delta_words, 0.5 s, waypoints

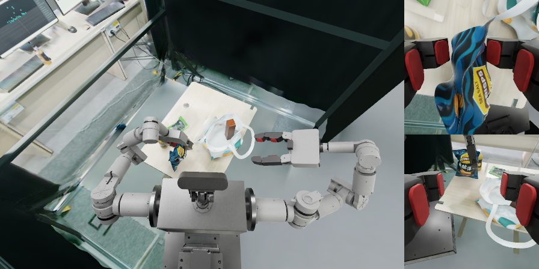R 271 979 436, -85 49 21, 24 0 97, 106. L -139 1202 555, 22 96 17, 94 -16 -29, 45. Camera 1346, -1 88 47, 100 1 0

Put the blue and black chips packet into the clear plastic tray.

R right 0 L up 63 close 11
